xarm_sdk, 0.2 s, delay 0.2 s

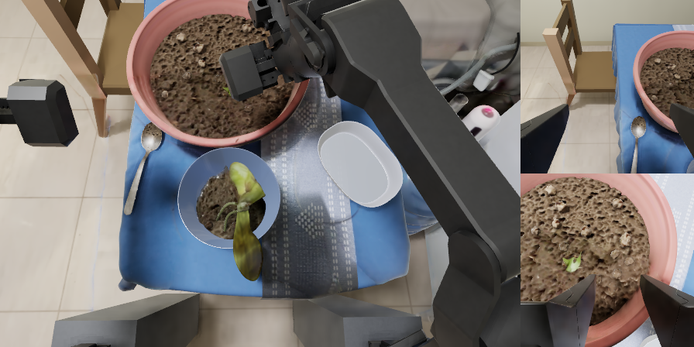R 457 -56 195, 51 20 -84, 38 -92 2, 37. L 349 255 287, 77 1 -64, 0 -100 -1, 86. Camera 149 -16 632, 28 -3 -96, 0 -100 3
right.set_servo_cartesian([457.0, -56.5, 195.1, 178.8, -33.3, 23.3])
right.set_gripper_position(362)
left.set_servo_cartesian([349.1, 255.3, 287.2, -179.0, -50.2, -0.6])
left.set_gripper_position(850)

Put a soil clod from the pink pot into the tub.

right.set_servo_cartesian([500.2, 6.3, 146.8, 180.4, -29.6, 27.1])
right.set_gripper_position(348)
left.set_servo_cartesian([349.1, 255.3, 287.3, -179.0, -50.2, -0.6])
